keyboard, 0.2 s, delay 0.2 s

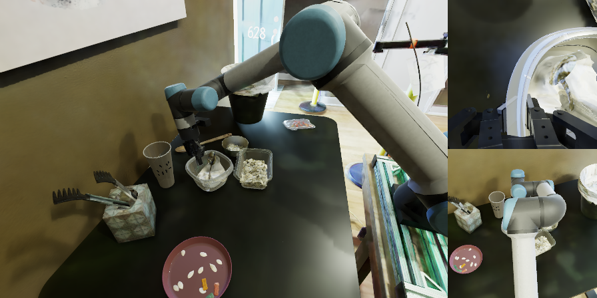R -133 556 672, 18 96 -19, 65 -26 -72, 8. Camera 627, -3 60 80, 100 6 0

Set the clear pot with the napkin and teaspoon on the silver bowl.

> a1 r12 x8
